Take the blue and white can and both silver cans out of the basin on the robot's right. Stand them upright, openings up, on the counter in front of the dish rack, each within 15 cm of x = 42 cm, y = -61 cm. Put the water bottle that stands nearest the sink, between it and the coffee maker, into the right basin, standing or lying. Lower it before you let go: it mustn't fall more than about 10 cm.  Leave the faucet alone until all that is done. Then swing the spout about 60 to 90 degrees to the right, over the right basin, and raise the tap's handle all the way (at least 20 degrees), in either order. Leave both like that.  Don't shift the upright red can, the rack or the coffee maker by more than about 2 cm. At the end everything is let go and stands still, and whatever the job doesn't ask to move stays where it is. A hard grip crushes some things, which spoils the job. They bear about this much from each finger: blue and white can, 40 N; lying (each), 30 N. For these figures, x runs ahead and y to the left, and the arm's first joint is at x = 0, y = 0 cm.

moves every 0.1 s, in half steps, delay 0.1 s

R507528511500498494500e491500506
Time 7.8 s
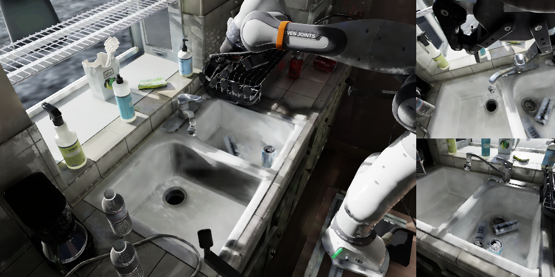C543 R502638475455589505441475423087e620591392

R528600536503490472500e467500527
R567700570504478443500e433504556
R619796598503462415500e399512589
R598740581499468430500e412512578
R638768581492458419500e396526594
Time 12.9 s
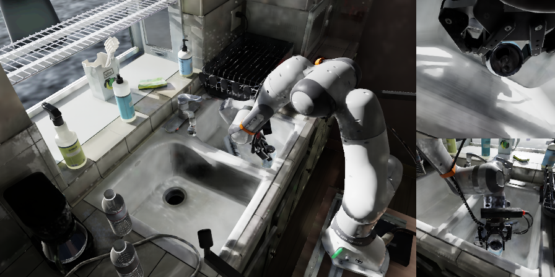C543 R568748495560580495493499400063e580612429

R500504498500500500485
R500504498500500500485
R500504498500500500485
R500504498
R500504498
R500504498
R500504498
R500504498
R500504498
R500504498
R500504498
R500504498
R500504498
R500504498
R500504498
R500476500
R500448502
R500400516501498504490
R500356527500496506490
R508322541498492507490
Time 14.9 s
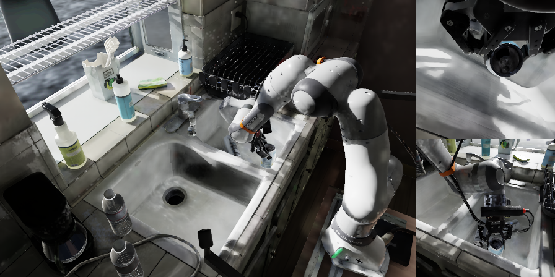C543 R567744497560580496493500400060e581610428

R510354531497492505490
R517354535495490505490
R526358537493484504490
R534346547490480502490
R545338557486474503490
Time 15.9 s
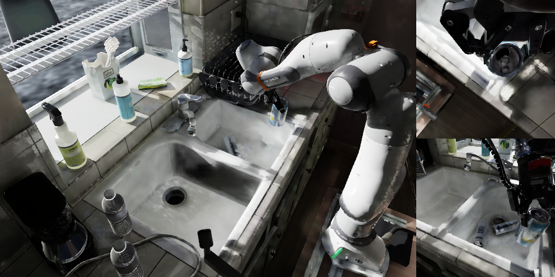C543 R577697518552585505514497401060e599598417

R551444572489478499490
R546460577491480498490
R544470584494480500490
R543478590496482499490
R544482594498484499490
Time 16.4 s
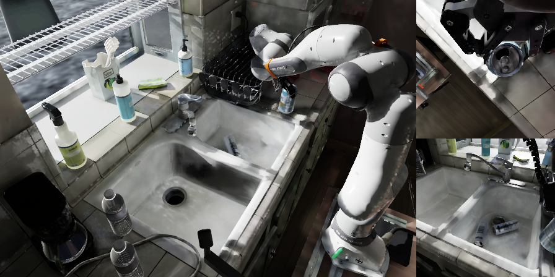C543 R589688532550586508527494404060e602598420

R545484596500486498490
R545484596500486498490
R545486598501486496490
R545486598501488496490
R543486599501488496490
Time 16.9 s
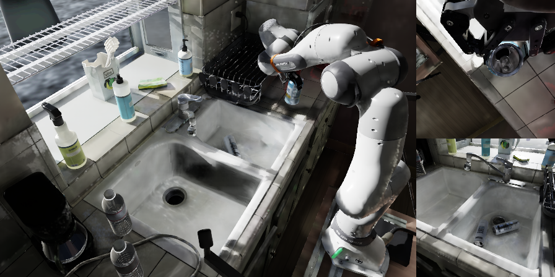C543 R598688546550586512532495405060e601601427

R543488599501488496490
R543490599501488498490
R530490581501490498490
R530494581501492498490
R529496583502492500490
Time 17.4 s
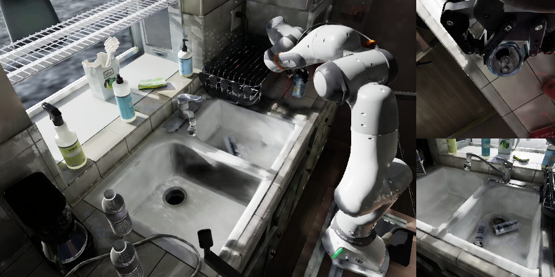C543 R609689563551584518537497407060e600607436

R520494571500492500490
R525500576500492500490
R525502576500492500490
R520502571500492500490
R516506564500492500490
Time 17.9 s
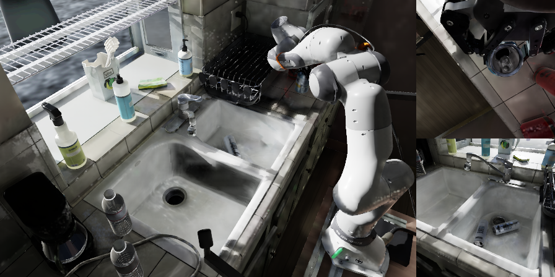C543 R616691574552583521539499408060e600613443

R510508557500492500490
R506506548500492502490
R502502543500494502490
R499498535
R497496528
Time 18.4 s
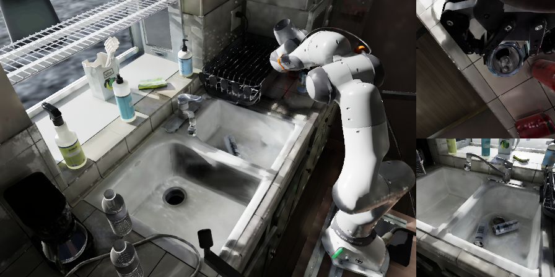C543 R620696581552582523540500408060e600618449

R494498524498494500490
R493498520498494500490
R490498519498494500490
R492496516
R492496516
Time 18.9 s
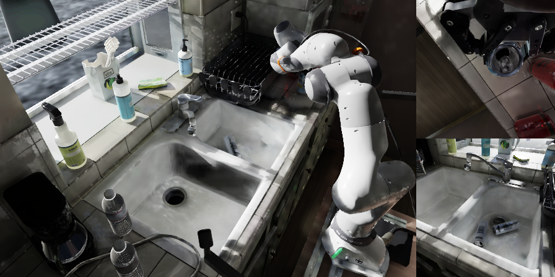C543 R621698583552582523541500409060e600620451

R491490515
R491488515
R491484513
R491482513
R491482513
R491484513
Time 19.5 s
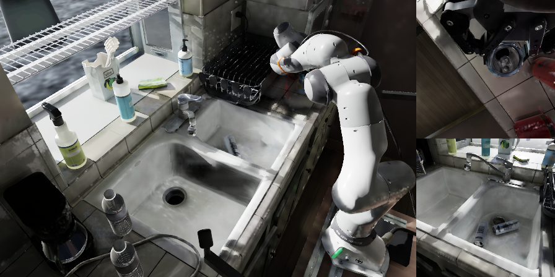C543 R621699584552582523541500409060e600621451

R492486508
R493492504
R496496499
R497500497
R499500494
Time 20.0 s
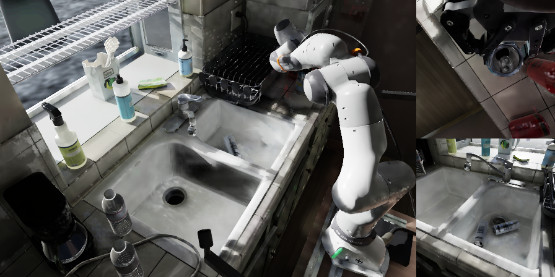C543 R620697586551583525543501410060e600622452

R499500494
R500498494
R501498496
hold
hold
